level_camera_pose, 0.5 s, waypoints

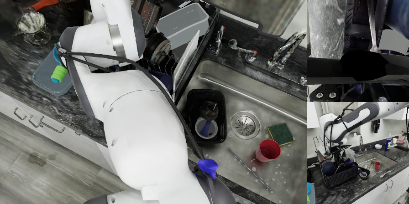R -72 814 447, 7 99 -7, 37 4 93, 24. Camera 1000, 0 92 40, 100 0 0
R482704362507599493537504593024

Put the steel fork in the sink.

R495673349492600495550508586000
